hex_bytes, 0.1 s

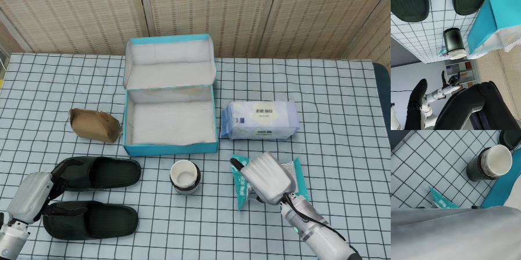R 123 696 153, -39 92 1, -59 -25 77, 98, tips -26 71 137, -35 155 140, -31 78 85, -43 79 67, -60 77 59. L -277 665 129, 87 45 21, -12 -22 97, 96, tips 15 72 140, 25 154 146, 30 81 88, 41 81 70, 55 84 57. Camera 870, -1 92 38, 100 1 0

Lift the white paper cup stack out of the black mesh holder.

88C8AB84B8668197A80008008008008008008008008008008008008008008008007AA82C87C82F7637D0000800800800800800800800800800800800800800800800
